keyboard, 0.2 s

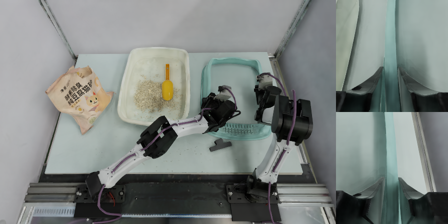R 452 912 643, 25 35 90, 92 -36 -11, 22. L 167 919 615, -8 25 96, 93 38 -3, 23. Camera 949, -2 86 51, 100 3 0

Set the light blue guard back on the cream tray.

R> d1 x22 L> a1 x23
